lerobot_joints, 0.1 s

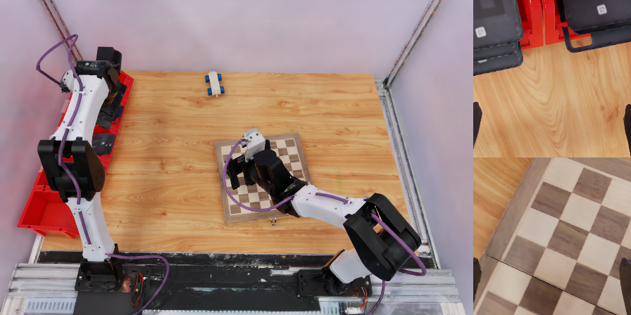R joints 42 85 38 20 7 7, 317 -45 104, 74 51 -45, 55 -84 -4, 92. L joints 1 118 115 -70 -29 -75, 455 361 166, 25 49 -83, 96 -22 16, 91. Camera -157 -26 992, 49 0 -87, 2 -100 1
{"right_j1.pos": 42.0, "right_j2.pos": 84.6, "right_j3.pos": 38.0, "right_j4.pos": 20.1, "right_j5.pos": 6.5, "right_j6.pos": 6.6, "right_grip.pos": 100, "left_j1.pos": 0.5, "left_j2.pos": 118.4, "left_j3.pos": 115.4, "left_j4.pos": -70.0, "left_j5.pos": -29.2, "left_j6.pos": -74.7, "left_grip.pos": 99}

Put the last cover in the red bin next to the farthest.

{"right_j1.pos": 42.0, "right_j2.pos": 84.6, "right_j3.pos": 38.0, "right_j4.pos": 20.1, "right_j5.pos": 6.5, "right_j6.pos": 6.6, "right_grip.pos": 100, "left_j1.pos": -1.9, "left_j2.pos": 112.1, "left_j3.pos": 105.1, "left_j4.pos": -63.9, "left_j5.pos": -36.9, "left_j6.pos": -67.1, "left_grip.pos": 100}
